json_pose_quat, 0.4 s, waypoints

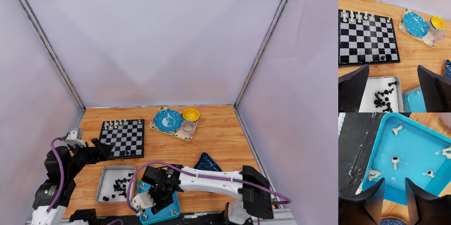R 76 5 104, -22 34 -91, 85 53 -1, 36. L 258 253 264, 92 -26 -31, -13 -92 37, 86. Camera -108 -16 886, 67 -4 -74, -4 -100 1
{"right": {"position": [0.076, 0.005, 0.104], "rotation": [0.185, -0.474, -0.855, -0.099], "gripper": 0.036}, "left": {"position": [0.258, 0.253, 0.264], "rotation": [0.195, 0.807, 0.053, 0.555], "gripper": 0.086}}

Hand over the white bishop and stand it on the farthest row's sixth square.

{"right": {"position": [0.074, 0.023, 0.075], "rotation": [0.188, -0.477, -0.851, -0.117]}, "left": {"position": [0.258, 0.253, 0.265]}}
